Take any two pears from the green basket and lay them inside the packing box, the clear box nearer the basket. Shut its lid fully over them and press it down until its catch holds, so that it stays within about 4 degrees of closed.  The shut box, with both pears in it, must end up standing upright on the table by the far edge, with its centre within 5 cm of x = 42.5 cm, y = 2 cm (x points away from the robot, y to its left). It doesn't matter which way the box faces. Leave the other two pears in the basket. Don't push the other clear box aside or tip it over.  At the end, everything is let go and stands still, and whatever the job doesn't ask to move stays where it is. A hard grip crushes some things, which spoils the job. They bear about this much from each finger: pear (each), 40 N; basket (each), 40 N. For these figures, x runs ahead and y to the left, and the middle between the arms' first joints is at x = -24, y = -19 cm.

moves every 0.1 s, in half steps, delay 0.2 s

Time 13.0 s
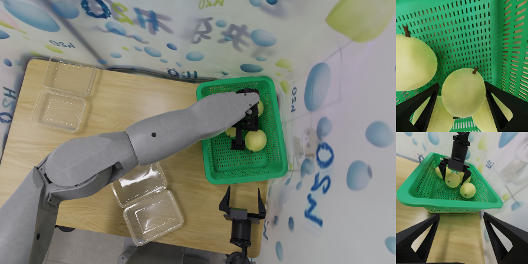C582 R539684231516536592596471495089e525658072 L535703283499599487400500508088e439626245

L497500505502500501493
L498500503502500501493
L499498502500500500493
L502500501501500498493
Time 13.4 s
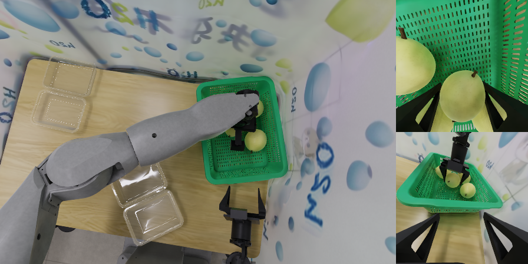C582 R539684231516536592596471495089e525658072 L535703283498599488400499508078e439627245

L501500503501498498495
L501500503500498500495
L499500502500500500506
hold
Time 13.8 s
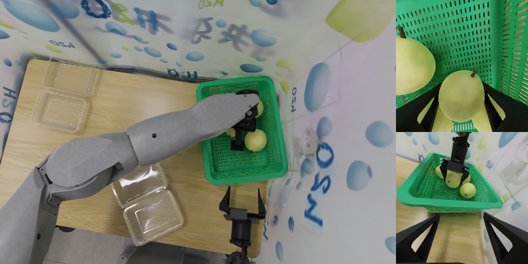C582 R539684231516536592596471495089e525658072 L535703283499599488400499508076e439626245

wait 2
L500470500
L500442500
L502406501
L503380511
L488378500501498498500
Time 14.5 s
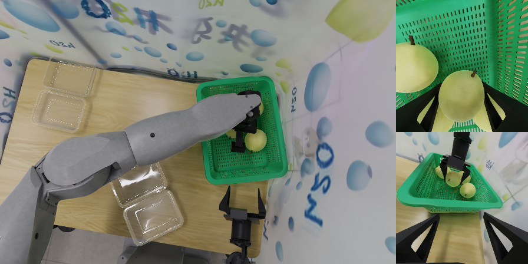C582 R539684231516536592596471495089e525658072 L535695281498599487400499509076e437624247

L478384486501496498500
L460426466500492500500e434448536
L446460458501490503500e427454532
L439472461503492504500
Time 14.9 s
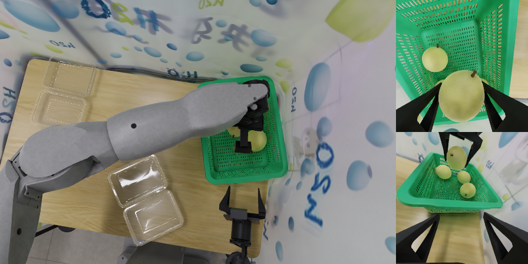C582 R539684231516536592596471495089e525658072 L533675277499599487400500505076e429617252

L442478461499492502500
L442490452497490501500
L443496447497490501500e434480511
L441498446499492502500e435476509
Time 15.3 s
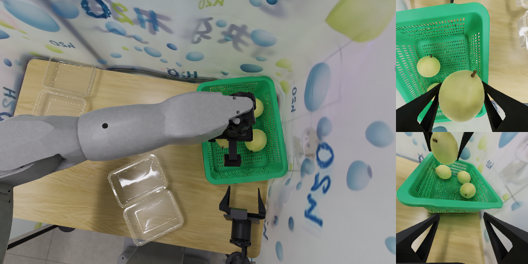C582 R539684231516536592596471495089e525658072 L522672269498599487400498499076e416612256

L440494452501492503500
L445486455500490500500
L444490453499490502500
L442496449499490502500
